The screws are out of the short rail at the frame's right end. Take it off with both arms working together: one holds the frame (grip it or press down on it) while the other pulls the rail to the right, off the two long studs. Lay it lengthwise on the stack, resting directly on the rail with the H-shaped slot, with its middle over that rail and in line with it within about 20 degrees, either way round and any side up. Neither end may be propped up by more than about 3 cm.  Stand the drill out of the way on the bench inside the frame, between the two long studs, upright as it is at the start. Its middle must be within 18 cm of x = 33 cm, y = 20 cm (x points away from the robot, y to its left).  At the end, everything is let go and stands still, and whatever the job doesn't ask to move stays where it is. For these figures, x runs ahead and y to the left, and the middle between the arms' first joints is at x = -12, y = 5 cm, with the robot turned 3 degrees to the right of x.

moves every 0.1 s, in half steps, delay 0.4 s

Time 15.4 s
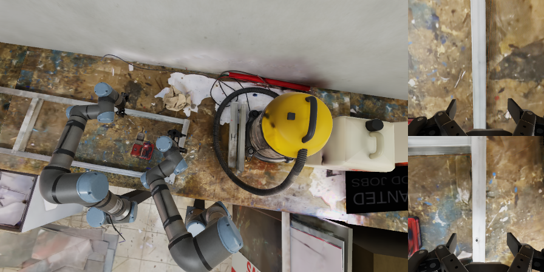C581 R461798271506600499597494477087 L376799339500600500518500598088

hold
hold
hold
R498524500500500500494 L500524498500500500494
R498548500500500500494 L500550498500500500494
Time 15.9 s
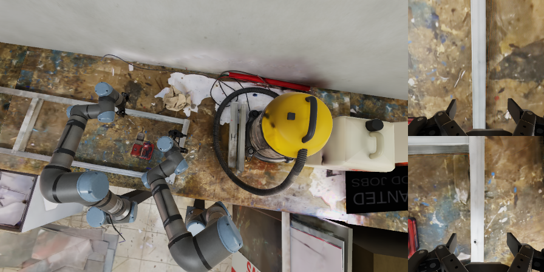C581 R462799271506600498597494477087 L376799339500600499518501598088

R496590502500500500487 L500592498500500500487
R496626500500500500487 L500626496500500500487
R496630500500500500486 L500630498500500500487
R498622500500500500489 L500622498500500500489
R498598498500500500482 L500598498500500500482
R498578498500500500485 L500578498500500500485
R498552498500500500487 L500552498500500500487
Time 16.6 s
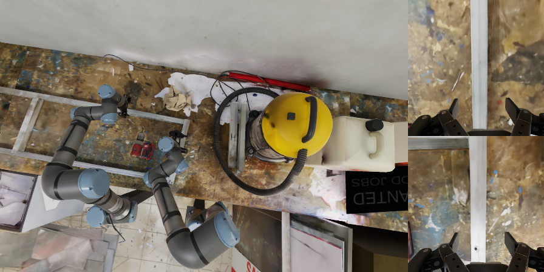C581 R462808271506600498597494477079 L376808339500600499518501598079

R498532498500500500489 L500532498500500500489
R498518498500500500494 L498518498
R498508500 L498510500
L498504500500500500460
L498500500500500500460
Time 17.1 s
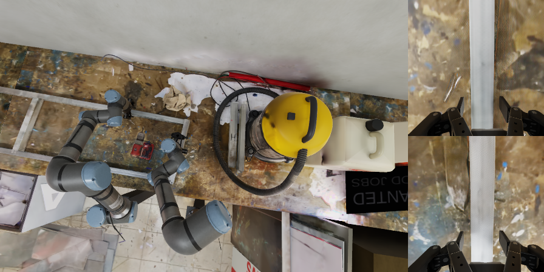C581 R461822271506600498597494477062 L376822338500600499518501598061

L498498500500500500460
hold
L500496500500500500460
L500496500500500500464
L500496500500500500464
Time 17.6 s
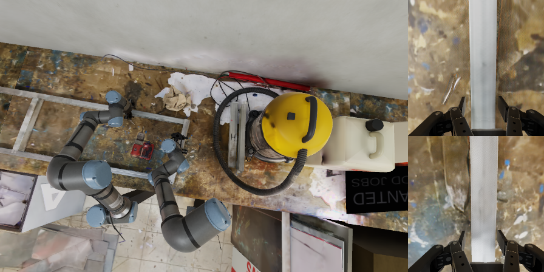C581 R461824271506600498597494477059 L376824338500600499518501598054

L500498500500500500464
R500498502502500502460
R500498500502500502460
R500500500502500502460
hold
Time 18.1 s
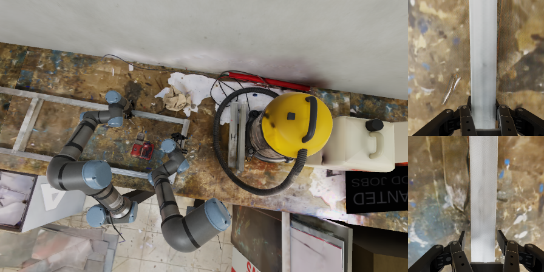C581 R461824271506600498597493477059 L376824338500600499518501598037

R502502498500500500460
R502502498498500500464
R506500497498500500464
R506500497498500498464
R504500498
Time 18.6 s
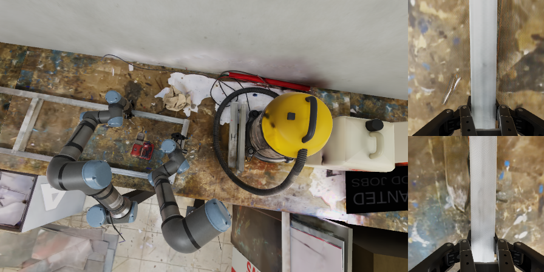C581 R461824271506600499597494477036 L376824338500600499518501598037

hold
hold
hold
R506500499
R514498499
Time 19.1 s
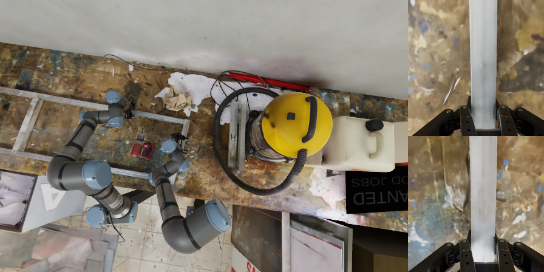C581 R462824271506600499597494477036 L376824338500600499518501598037

R524500495
R532500495
R539500492
R541500492
R543500491
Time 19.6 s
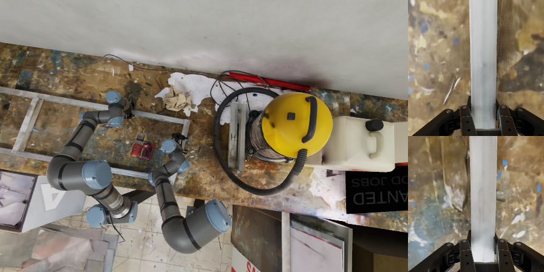C581 R462824271506600498597494477036 L376824338500600499518501598037

R545500491
R547502491
R547502491
R547502491
R559486488
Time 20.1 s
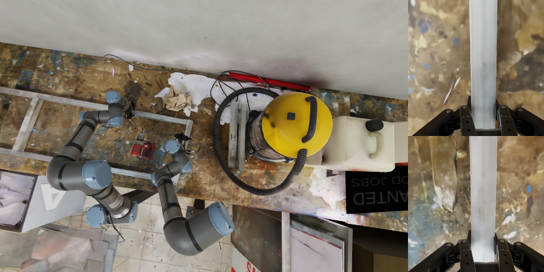C581 R468823270506600498597493477036 L376824338500600499518501598037

R573468486
R569432487
R563400487
R547398489
R534402494
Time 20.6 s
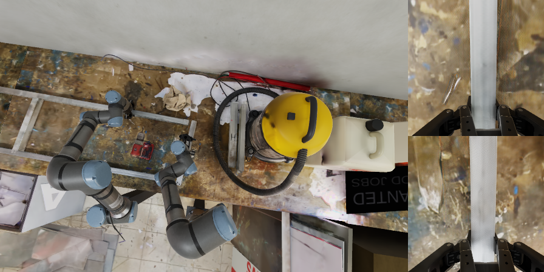C581 R475823269506600498597494477036 L376824338500600499518501598037

R522430496
R514456497
R508476497
R504488500
R502494500
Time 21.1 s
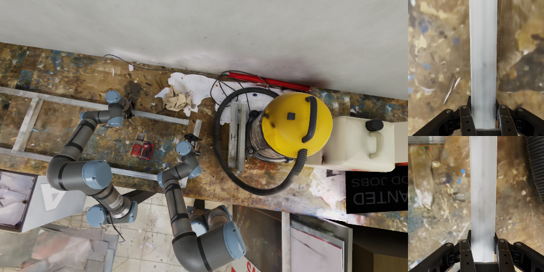C581 R483812267506600498597493477036 L376824338500600499518501598037

hold
hold
hold
hold
hold
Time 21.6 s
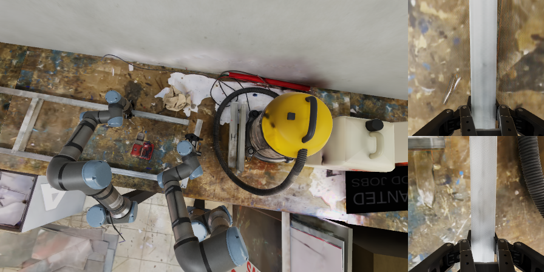C581 R484806267506600498597493477036 L376824338500600499518501598037

R519496510 L500500502502500500540
R541490522 L500500502502500500540
R579480542 L500500502502500500540
R613474556 L500498502500500500540
R642468571 L500480500500500500540
R664466581 L500462500500500500531
R676470588500496500490 L500426500500500500516
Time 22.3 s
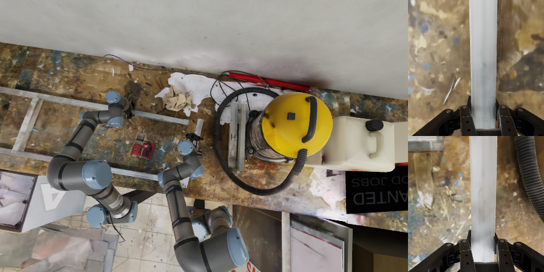C581 R486805268506600499597494477036 L376824338500600499518501598038

R683474591500492500490 L500396500500500500512
R687482593500486500490 L500366500500500500509
R689488592500484500490 L500346500
R689496592500480500490 L500346500
R691500592500478500490 L500352500
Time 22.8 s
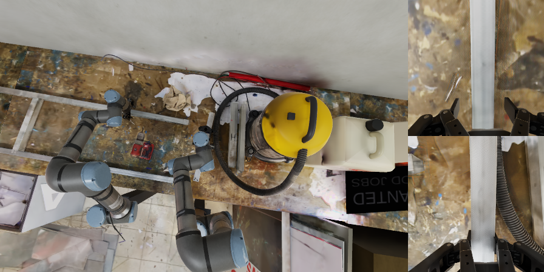C581 R507800279506600499597494478036 L376820338500600499518501598082

R676518586500478500490 L500380500
R661536577500480500490 L500406500
R619556556498486500490 L500438500
R580570538500490500490 L500462500
R545564521 L500480500
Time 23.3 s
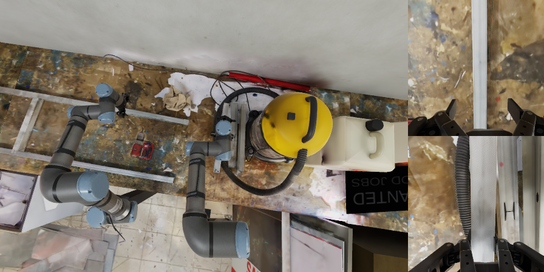C581 R535798293506600500599494486036 L376799338500600499518501598088

R523554512 L500490502
R511542505 L500496502
R504534502
R502526498
R500518498
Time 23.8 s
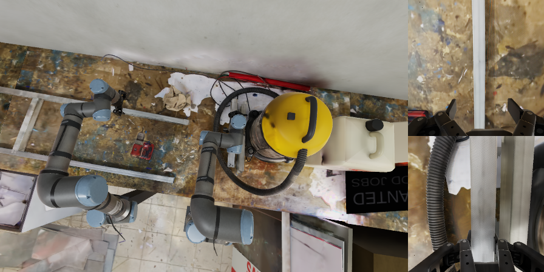C581 R551805301506600500600494493036 L376789338500600499518501598088

R500512498 L502504500
R500510498 L500504500
R500508498 L500504500
R500506498 L500504498
R500504498 L502504498
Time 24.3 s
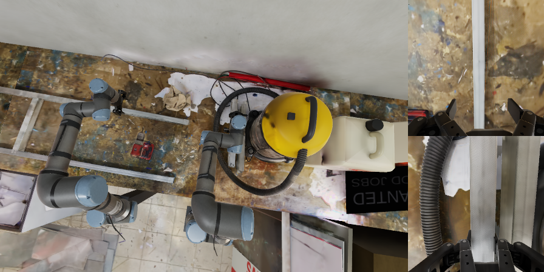C581 R553809302506600501600494494036 L376788338500600499518501598088

R498504496
R498504496
R498502496
R500502496
R500502496
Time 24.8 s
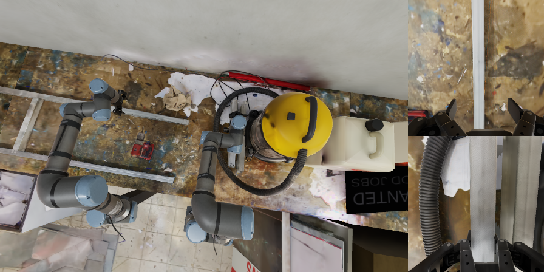C581 R553810302506600501600494494036 L376788338500600500518500598088

R500502496498500500514
R500502496498500500512
R500502496498500500512
R500500496498500500512
R500480496498500500512
R500458500
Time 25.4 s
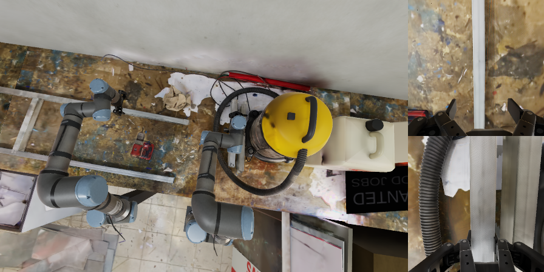C581 R553810302506600501600494494036 L376789338500600499518501598088

R500424500
R500392504
R492368499500500500513
R483352494500500500513
R470350487500500500532
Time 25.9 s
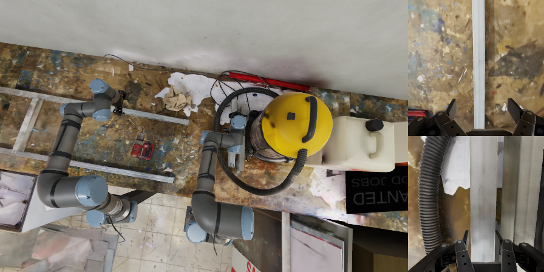C581 R552809301506600499600494494048 L376789338500600499518501598088

R458352482502500500532
R460376484502500500534
R464398486502500500527
R475430491502500500519
R483456494502500500507
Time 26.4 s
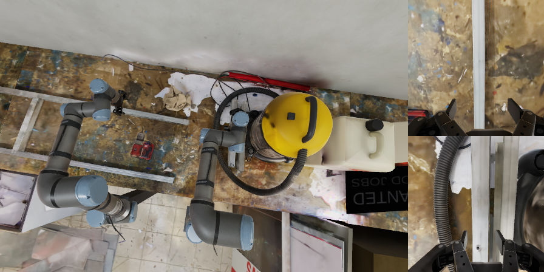C581 R551791300506600499600494494057 L376789338500600499518501598088

R490472497
R494484499
R496488500
R496490502
R496492502
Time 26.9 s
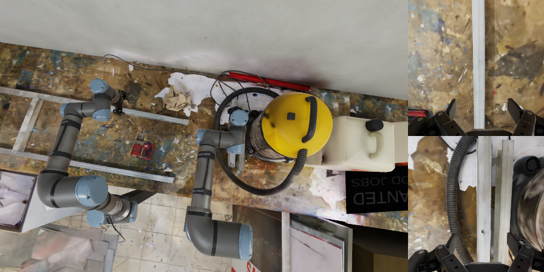C581 R547779298506600499600494494088 L376789338500600499518501598088

R498494502
hold
hold
hold
hold
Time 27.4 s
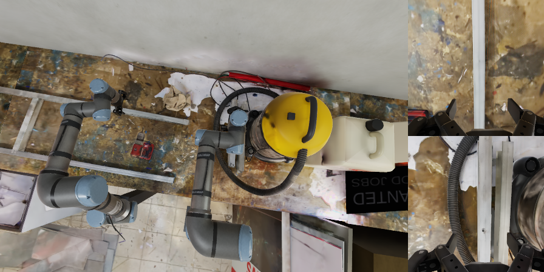C581 R546777298506600500600494494087 L376789338500600499518501598088

hold
hold
hold
hold
hold
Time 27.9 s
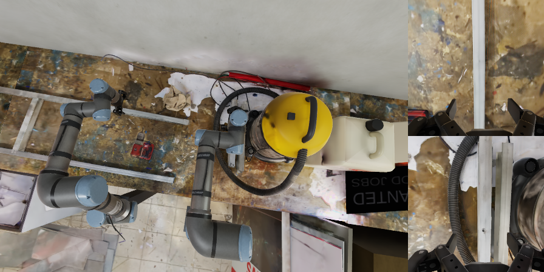C581 R546776298506600500600494494087 L376789338500600499518501598088

hold
hold
hold
hold
hold
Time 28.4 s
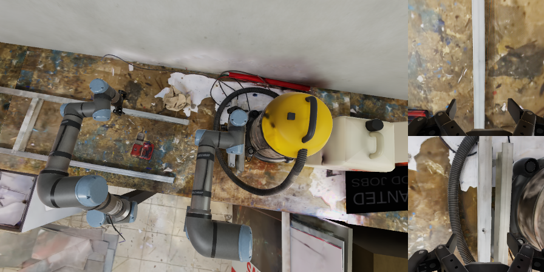C581 R546776298506600500600494494087 L376789338500600499518501598088

hold
